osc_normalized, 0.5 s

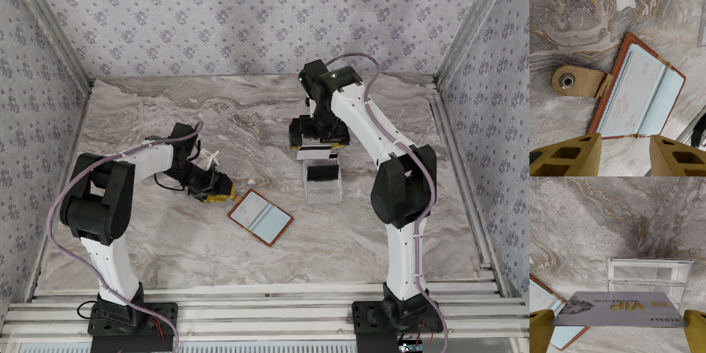R 391 -132 153, 10 7 -99, 7 -100 -6, 85. L 297 98 57, -13 -69 -71, -10 -71 70, 29. Camera -166 -7 970, 50 0 -87, 0 -100 -1

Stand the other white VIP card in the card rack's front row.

[-0.097, -0.051, -0.064, -0.075, 0.141, 0.003, -0.75, -0.010, -0.007, -0.009, 0.000, 0.010, -0.014, 0.40]
